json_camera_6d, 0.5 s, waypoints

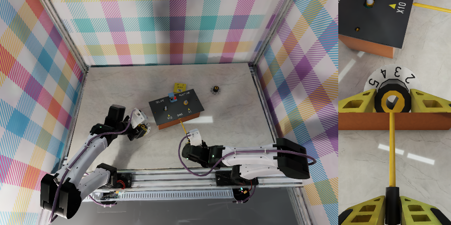R 110 155 931, -23 -24 94, 94 -30 16, 13. L -129 72 904, 60 2 80, 56 71 -43, 31. Camera 959, -1 -49 -87
{"right": {"position": [0.110, 0.155, 0.931], "rotation": [-0.250, -0.923, -0.293, 0.939, -0.304, 0.158], "gripper": 0.013}, "left": {"position": [-0.129, 0.072, 0.904], "rotation": [0.580, -0.705, -0.408, 0.556, 0.709, -0.434], "gripper": 0.031}}

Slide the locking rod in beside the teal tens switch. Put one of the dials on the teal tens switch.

{"right": {"position": [0.110, 0.155, 0.931], "rotation": [-0.249, -0.924, -0.291, 0.941, -0.302, 0.154], "gripper": 0.000}, "left": {"position": [-0.123, 0.057, 0.892], "rotation": [0.560, -0.685, -0.466, 0.556, 0.727, -0.403], "gripper": 0.000}}
